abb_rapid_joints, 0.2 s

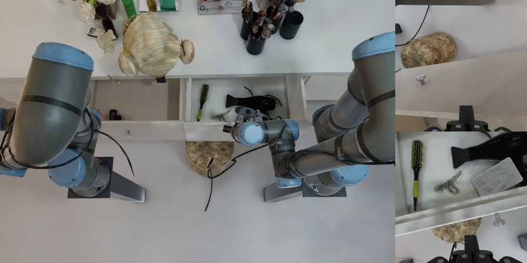R joints 5 -99 -151 -19 71 -252, 196 -131 -24, 34 1 -94, -21 -97 -9, 1. L joints -6 -73 -157 -64 76 280, 206 544 4, 17 -40 -90, 28 90 -34, 2. Camera -160 16 1117, 30 1 -95, 0 -100 -1
T_ROB_R: MoveAbsJ [5.0,-99.2,-151.0,-19.3,71.0,-252.3], vmax, fine, tool0;
T_ROB_R: g_MoveTo 1.1;
T_ROB_L: MoveAbsJ [-6.1,-73.1,-156.9,-63.8,76.5,280.5], vmax, fine, tool0;
T_ROB_L: g_MoveTo 2.3;

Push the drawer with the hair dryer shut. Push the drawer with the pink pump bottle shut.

T_ROB_R: MoveAbsJ [9.3,-109.7,-148.6,-14.6,65.5,-257.4], vmax, fine, tool0;
T_ROB_R: g_MoveTo 0.0;
T_ROB_L: MoveAbsJ [0.2,-85.1,-156.9,-55.0,76.4,277.0], vmax, fine, tool0;
T_ROB_L: g_MoveTo 0.0;
